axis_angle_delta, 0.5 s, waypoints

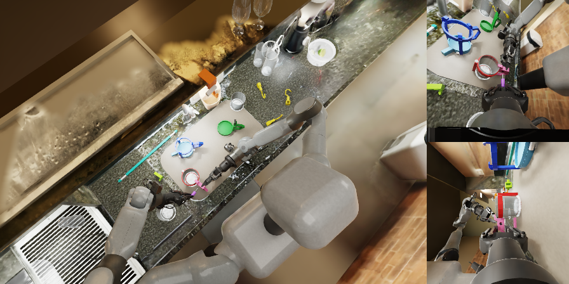R 272 88 70, -7 100 1, -1 1 -100, 26. L 268 162 77, -29 -59 -75, -83 -23 51, 13. Camera 132 133 1272, 23 -18 -96, -62 -79 0

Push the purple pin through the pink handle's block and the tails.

right position: 0.0 0.0 0.0; gripper: 0.0
left position: 0.4 -1.0 0.0; rotation: 0.34 -0.62 -0.71 0.1; gripper: 0.0
